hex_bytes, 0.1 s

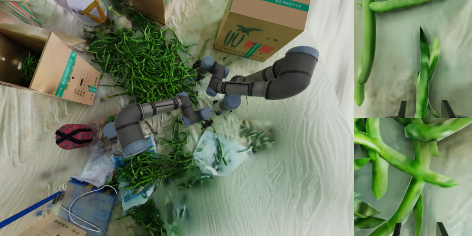R 198 1104 432, 0 100 0, 87 0 49, 40. L 183 1107 99, 0 100 0, -80 0 -60, 40. Camera 1154, 0 100 8, 100 0 0

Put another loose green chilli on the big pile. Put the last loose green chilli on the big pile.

81A8048348007FF7E38C18047FB8338008008008B9
